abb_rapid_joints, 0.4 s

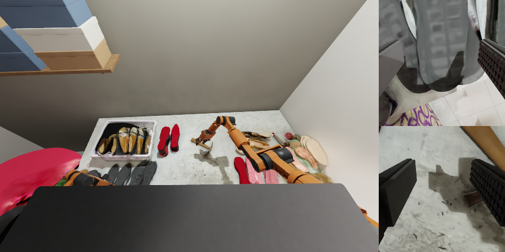R joints 143 -96 -108 -23 26 69 -9, 544 -87 135, 7 27 -96, 30 -92 -24, 50. L joints -65 -60 104 -107 -20 69 1, 256 520 90, 8 -3 -100, -38 -93 -1, 66. Torso joints 162. Base. Camera 56 2 1017, 60 -1 -80, -1 -100 0
T_ROB_R: MoveAbsJ [143.3,-96.2,-107.5,-22.7,26.3,68.6,-9.1], vmax, fine, tool0;
T_ROB_R: g_MoveTo 49.5;
T_ROB_L: MoveAbsJ [-64.7,-60.2,103.8,-107.1,-20.1,69.5,1.2], vmax, fine, tool0;
T_ROB_L: g_MoveTo 65.7;
Set_torso [162.3];
Set_base [0.0,0.0,0.0];

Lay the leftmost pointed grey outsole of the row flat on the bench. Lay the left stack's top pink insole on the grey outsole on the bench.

T_ROB_R: MoveAbsJ [126.3,-90.9,-90.3,-45.2,16.8,76.2,-12.5], vmax, fine, tool0;
T_ROB_R: g_MoveTo 50.5;
T_ROB_L: g_MoveTo 68.1;
